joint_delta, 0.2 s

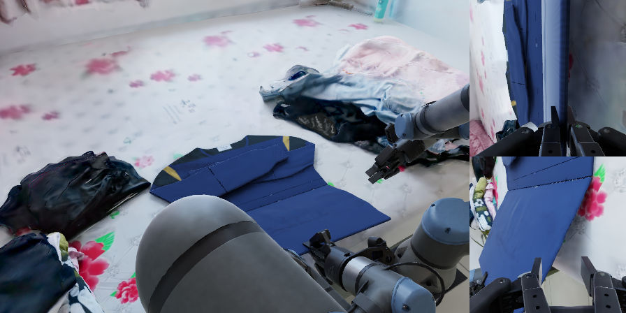R joints -116 -92 -138 -72 143 -39, 269 -349 110, 6 86 -51, -3 -51 -86, 43. L joints -171 -84 -153 -14 143 23, 131 6 155, 82 -6 -57, -56 5 -82, 8. Camera -208 392 866, 66 -36 -66, -47 -88 0

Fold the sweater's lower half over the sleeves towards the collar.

R500500500500500500499 L513555515433477510492
